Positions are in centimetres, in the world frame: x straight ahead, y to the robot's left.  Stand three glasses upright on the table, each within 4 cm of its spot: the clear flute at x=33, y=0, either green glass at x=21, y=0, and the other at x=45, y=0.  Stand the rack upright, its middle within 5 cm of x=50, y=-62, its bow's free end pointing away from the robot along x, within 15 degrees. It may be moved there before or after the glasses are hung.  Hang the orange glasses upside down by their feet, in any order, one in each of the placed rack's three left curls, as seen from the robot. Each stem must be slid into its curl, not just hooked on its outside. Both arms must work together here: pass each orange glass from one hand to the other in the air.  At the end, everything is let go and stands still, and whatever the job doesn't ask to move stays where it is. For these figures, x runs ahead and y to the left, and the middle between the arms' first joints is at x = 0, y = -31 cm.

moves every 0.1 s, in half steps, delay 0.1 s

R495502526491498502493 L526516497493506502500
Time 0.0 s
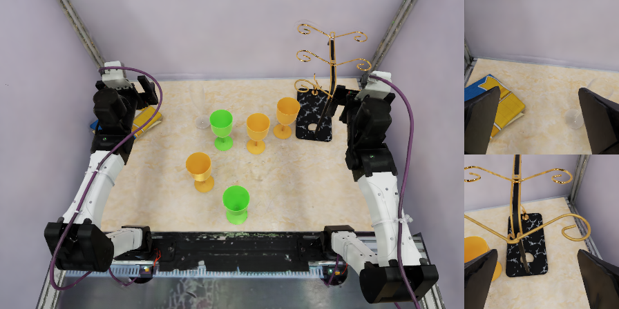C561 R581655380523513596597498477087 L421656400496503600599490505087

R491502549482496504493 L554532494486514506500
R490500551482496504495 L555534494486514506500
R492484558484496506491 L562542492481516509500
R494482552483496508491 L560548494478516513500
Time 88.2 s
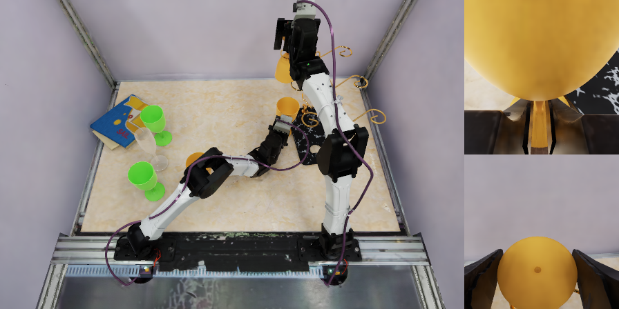C561 R546655452507510599600498494075 L545730412538501593593501462012

R456526480494494498490
R473514476
R490494475
R499484475506500502490
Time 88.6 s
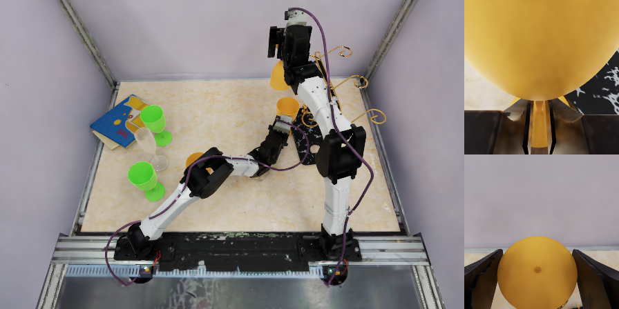C561 R541661450504515599600496497075 L545730412538501593593501462012

R500484477506500502490
R502492484
R507502489
R508512494
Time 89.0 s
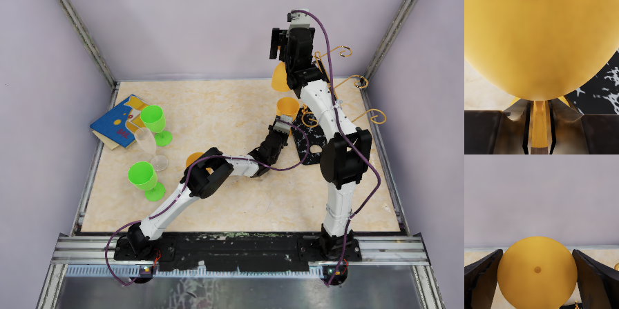C561 R542659446503513599600497497075 L545730412538501593593501462012

R509516498
R512516501
R514512504
R512508503
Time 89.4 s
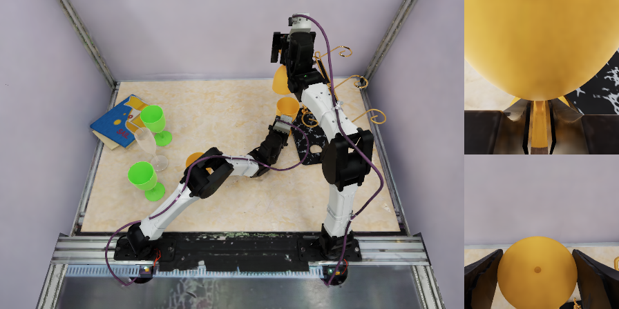C561 R543662445504514599600497497075 L545730412538501593593501462012

R509508505
R507508504
R507510504
R505506504
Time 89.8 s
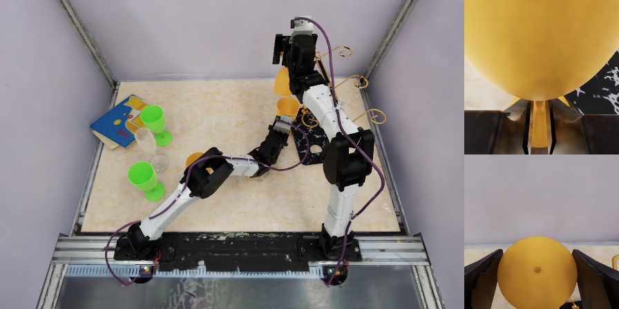C561 R545664446504513599600497497075 L545730412538501593593501462011

hold
hold
hold
hold
